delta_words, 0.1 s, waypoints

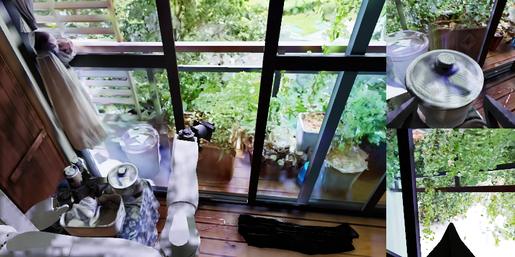R 28 847 941, 56 36 74, -78 -5 62, 0. L -564 1136 863, 56 32 76, 81 -6 -58, 70. Camera 1713, -5 67 74, 100 7 0

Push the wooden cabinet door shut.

R left 102 down 32 near 24 tipnear 7 ccw 7 tipleft 8 L left 49 up 7 near 51 cw 6 tipright 4 open 1
